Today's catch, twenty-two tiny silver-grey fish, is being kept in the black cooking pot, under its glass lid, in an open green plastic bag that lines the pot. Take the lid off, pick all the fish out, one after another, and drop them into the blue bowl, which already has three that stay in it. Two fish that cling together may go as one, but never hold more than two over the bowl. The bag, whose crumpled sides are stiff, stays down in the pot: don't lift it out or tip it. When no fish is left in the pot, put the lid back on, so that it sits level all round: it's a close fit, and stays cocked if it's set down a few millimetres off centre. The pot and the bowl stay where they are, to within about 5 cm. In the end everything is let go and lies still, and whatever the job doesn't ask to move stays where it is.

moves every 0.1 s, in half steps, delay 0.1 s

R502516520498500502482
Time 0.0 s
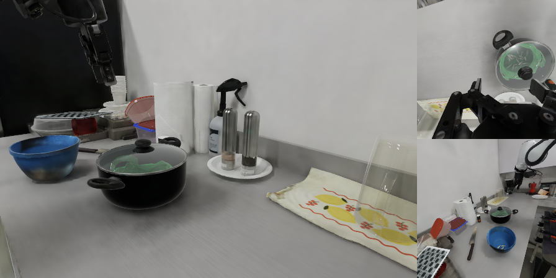C517 R447516383519598508449503586088e349405312

R506532540497500506482
R509548561497500508486
R515556579497500510500
R518562589497502510500
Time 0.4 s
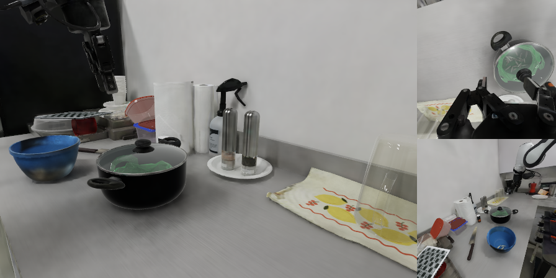C517 R447521387516599506448503585069e354405316

R520564592497502512500
R522564592497504512500
R522562592497504512500
R522562590495504513500
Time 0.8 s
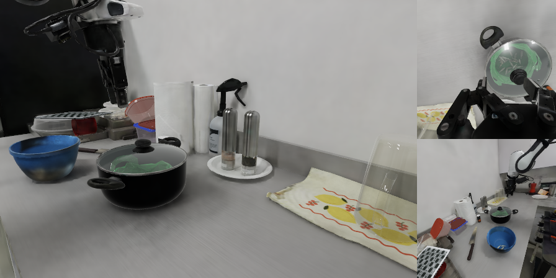C517 R448529397511599504448502585069e364407324

R520560590495502513500
R515544567497502510500
R513540561497502510500
R510534551495504511500
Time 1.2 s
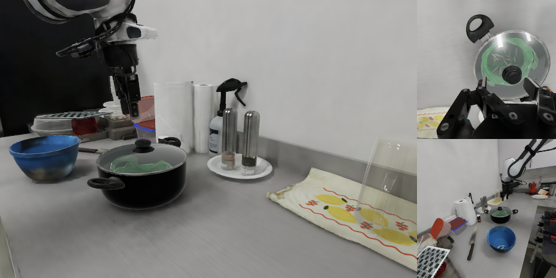C517 R451538408507600503447501585069e374411334

R507530549495504511500
R505522542497504508500
R502520538497504508500
R501518532497504506500
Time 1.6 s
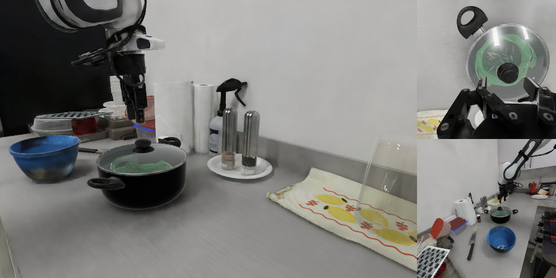C517 R452542414504600502447501585069e379414339

R501514528497504506500
R499514526497504506500
R499512524497502506500
R499512524497502506500
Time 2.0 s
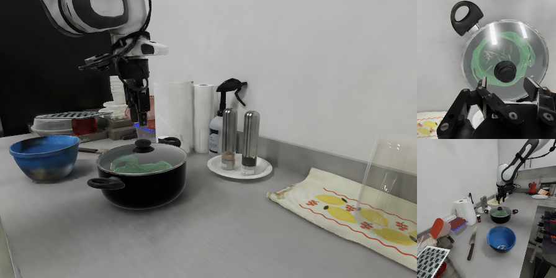C517 R452544417503600501447501585069e382416342

R499512524497502506500
R498510520497504506500
R498506516499504506500
R497502510498504504500
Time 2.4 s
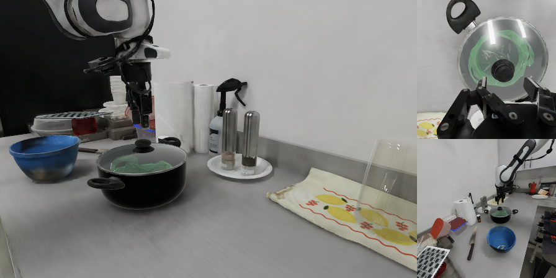C517 R453546419502600501447500585069e383418344

R495500509
R495498507
R494498505
R494498505
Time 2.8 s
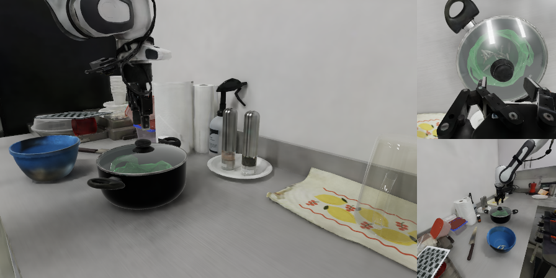C517 R453546419501600500448500585069e384418344

R496498504
R498500502
hold
hold
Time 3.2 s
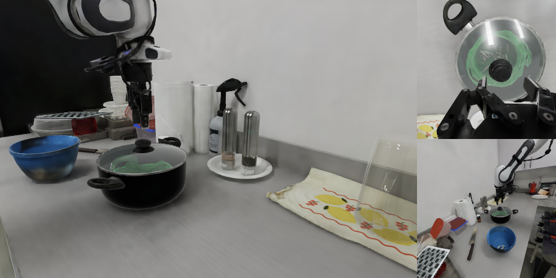C517 R452546420500600500449500586069e384419345

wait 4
R502524500
R502550500
R502574500
R506588501
R508570501
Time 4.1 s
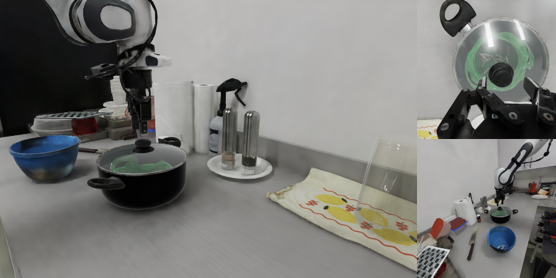C517 R451553420498600499449500586069e386421347

R510544501
R514518500
R516502500
R516496500501500494500
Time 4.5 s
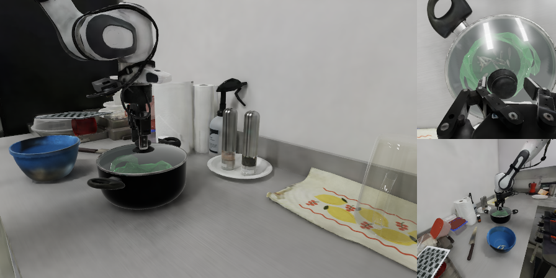C517 R451559420498600499449499586069e389424349

R512498497
R506502495
R502502496
R498504498
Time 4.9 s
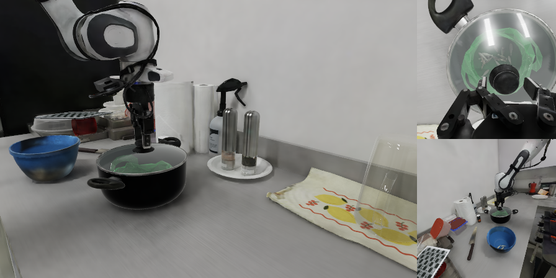C517 R453559420500600500449500586069e389424349

R496504498
R496504498500498500460
R496504496500500500460
R498504496500500500460
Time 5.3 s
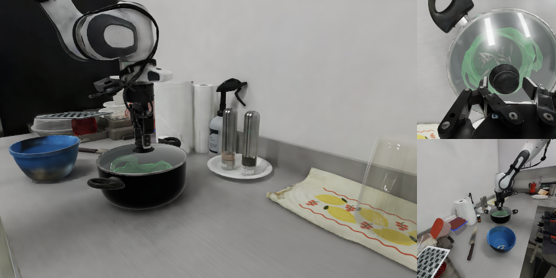C517 R453559420500600500449500586055e389424349

R498504498500500500460
R498502498500500500460
R498502498500500500460
R498476498500500500460
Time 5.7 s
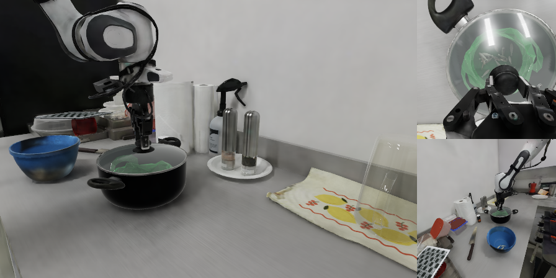C517 R452559420500600500449500586046e389423349

R498448498
R508428485
R519408472
R537414450
R553428430
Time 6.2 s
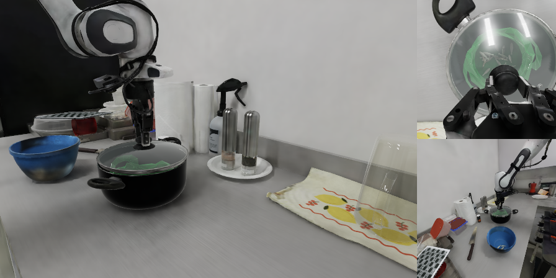C517 R455554418501600499450501586046e388422347

R560448419
R559464415500496504490
R556472419501496506490
R554472426503496506490
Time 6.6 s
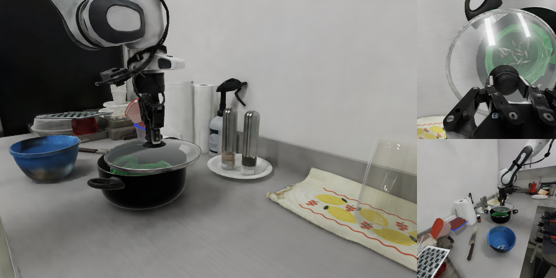C517 R464552407502600498450502587046e388420343

R553470430503496506490
R555470434505496506490
R555470434505496506490
R559470435505496506490
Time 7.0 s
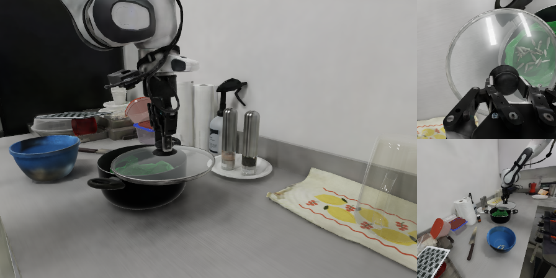C517 R472552395502600498450503587046e391420340

R562470437504496504490
R566470438504496504490
R568472440504496504490
R570474442505496506490
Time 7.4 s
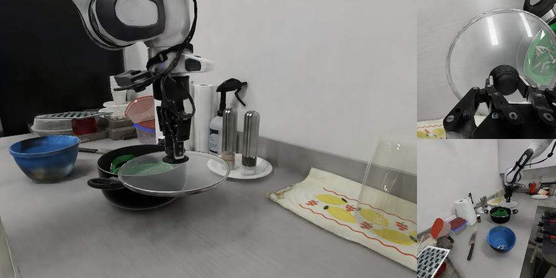C517 R481552382502600498450503587046e393421336

R572480442505496506490
R572484442505496506490
R571500446505496506490
R567514450505496506490
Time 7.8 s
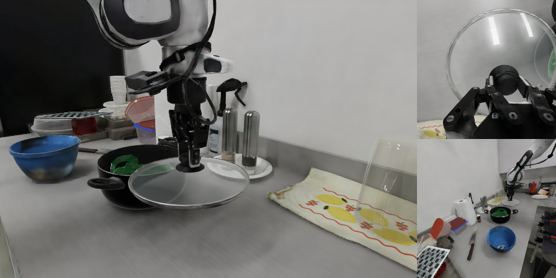C517 R490552371502600497450503587046e397423334

R557536466507496505490
R546554479507496505490
R536568496506496503490
R531578509506496501490
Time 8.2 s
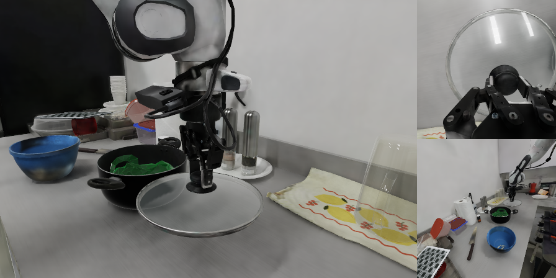C517 R495559364500600497450503586046e403427333

R528578515508496499490
R526570517508496499490
R526550515508498499490
R526536515508498499490
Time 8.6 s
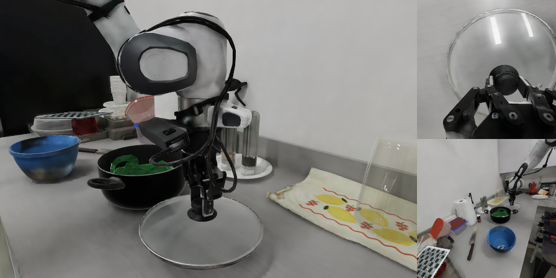C517 R495574363500600497449503586046e409434336

R526524515508498499490
R526516515508498499490
R524510514508498499490
R524506514508498499490
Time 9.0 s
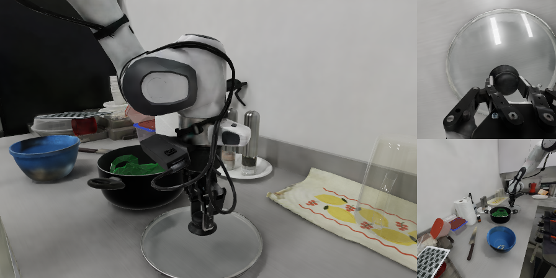C517 R495581364500600497449503586046e412438337

R524500514508498501490
R522498514508498501490
R519498512506498501490
R517502512506498501490
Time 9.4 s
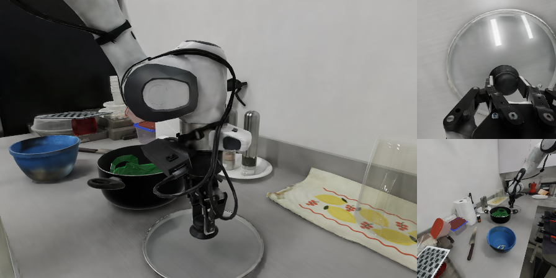C517 R496583364500600497449503586046e413440337

R517504512506498501490
R515508510506498501490
R515512510506498501490
R515512510506498501490
R515510510506498501490
R515510510506498501490
R513510511506500501490
R513508511506500501490
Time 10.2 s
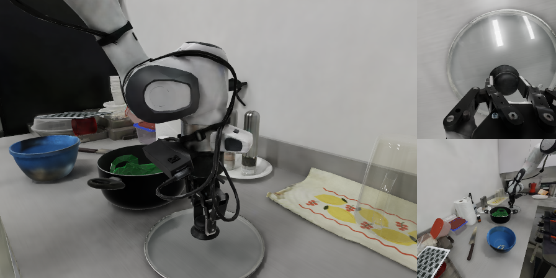C517 R497583364500600498449502586046e414441337

R507508509
R503508508
R496508504
R494506503
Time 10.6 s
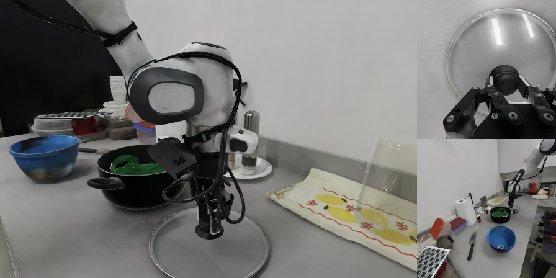C517 R499583365501600500449501586046e415442337

R492506501
R492506501
R492506501
R492506501
R492506501
R492506501
R492506501
R492506501498500502518
R492506501498500502518
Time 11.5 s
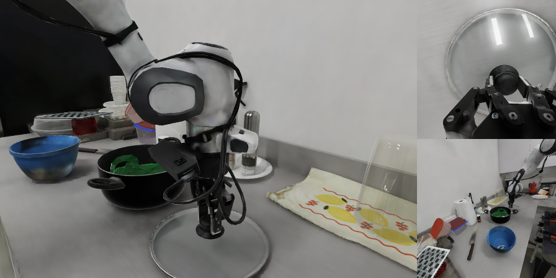C517 R499583365501600500449500586046e415442337

R492480501498500502518
R494450501498500502511
R489418513
R479398524
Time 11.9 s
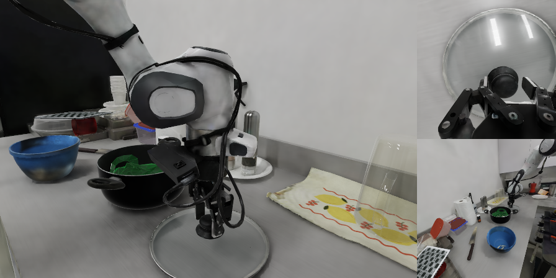C517 R499584366500600500448500586064e414442337

R462392540
R449394550
R437402553
R431410554
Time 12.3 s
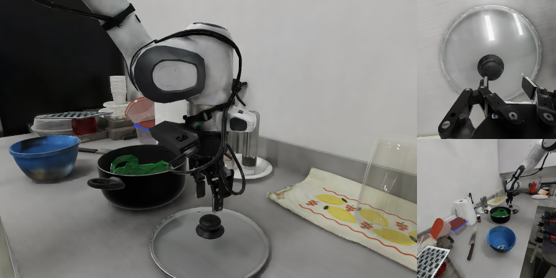C517 R497573375500600502447499585064e410437338

R429418552496504500460
R429424550496506500460
R427434552494506501464
R425440552494506501474
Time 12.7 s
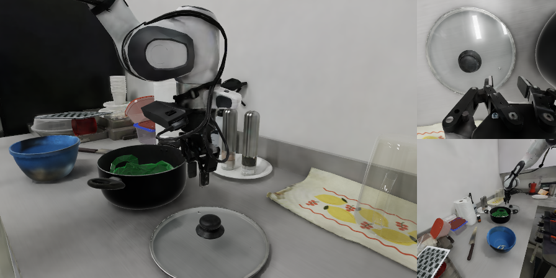C517 R491566386500600503446498584040e405432341

R426450556494506501484
R428458556494506499495
R429464554494506499500
R431468554492506499500
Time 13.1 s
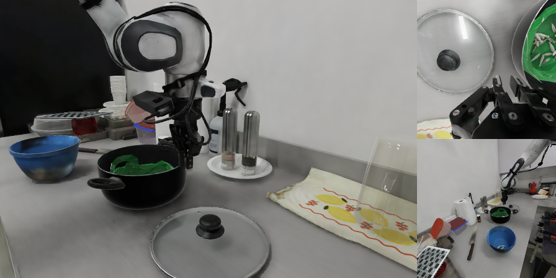C517 R483564399499600503447497585023e402431344

R433468552492504499500
R435468551492504499500
R437468553492504497500
R441470553492504497500
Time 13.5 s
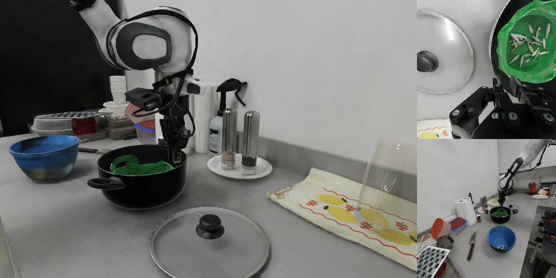C517 R474563410498600503447496585024e399430348

R457470531492504497500
R463470528492504497500
R470470521492506497500
R474472523492506497500
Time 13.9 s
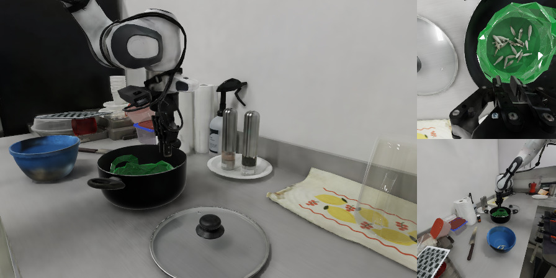C517 R468563418498600503447496585024e397430351

R479474514492504497500
R481476512492504497500
R485478510491504495500
R487480507491504495500
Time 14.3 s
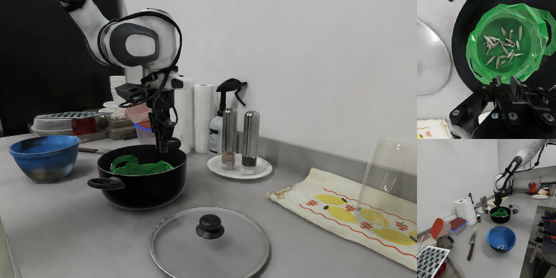C517 R465562423498600503447496585024e396430352

R487480507491504495500
R489480505492504497500
R488480503492504497500
R490480503492504497500
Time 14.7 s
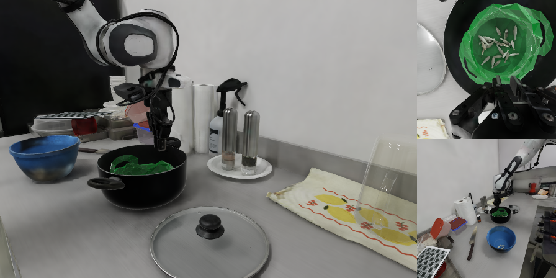C517 R463562425498600503447496585024e395431353

R492480501492504497500
R494480497492504497500
R497482492491506495500
R499482488493506495500
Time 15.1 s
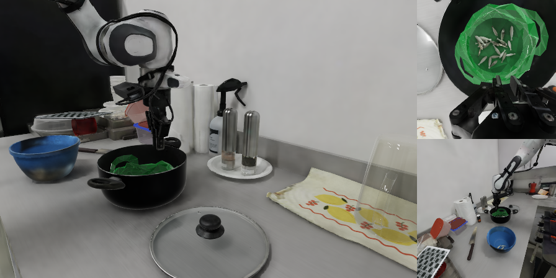C517 R462562427498600503447496585024e395431354

R499480488493504495500
R499480488494504497500
R499482488496502496500
R499484490
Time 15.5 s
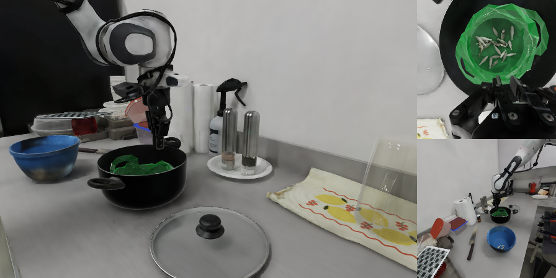C517 R462561427499600501448499585024e394431354

R499488490
R495496490
R495500492
R493504495
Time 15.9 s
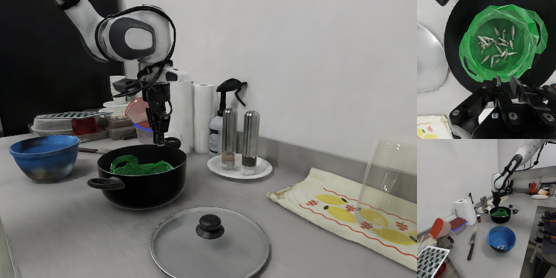C517 R462559426500600500448500586024e393430354

R496504498
hold
hold
R502500504
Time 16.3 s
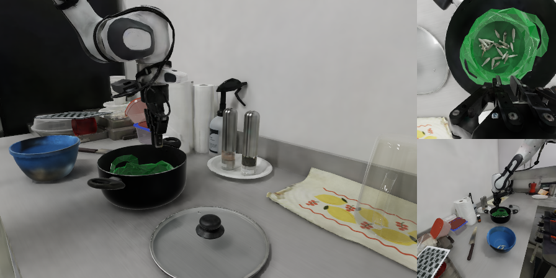C517 R461560425500600499448500586024e393429354

R502500504
R502500504
R502500504
hold
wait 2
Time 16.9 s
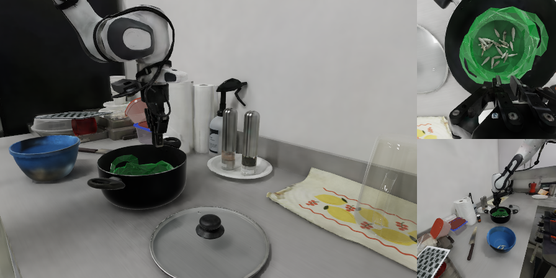C517 R462559426500600500448500586024e393429354

hold
R482512486500488502493
R465524472500478502493
R447534457500466502495
R436536451500460500500
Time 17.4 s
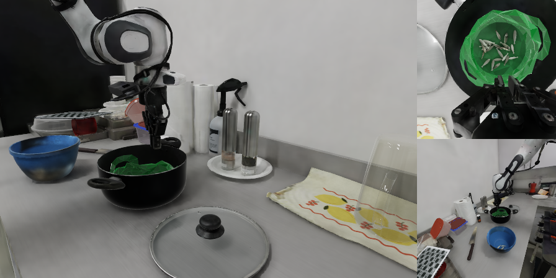C517 R459563423500600500442500582017e392428353

R449522461500468500500
R452516463500470502500
R458512468502472502500
R462512468502472502500
